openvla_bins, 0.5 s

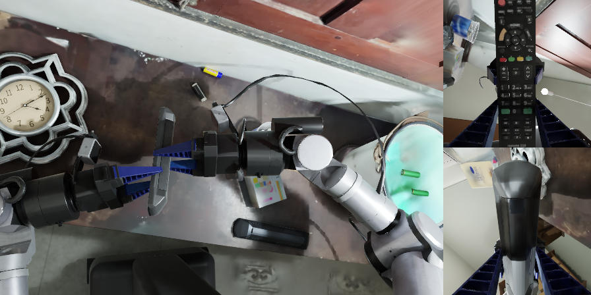R -118 21 686, -100 -3 -4, -5 46 89, 50. L -117 52 668, 95 -27 16, 2 -47 -88, 52. Camera 866, 33 -9 -94

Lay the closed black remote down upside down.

128 128 129 128 128 128 20 128 128 127 128 128 128 178
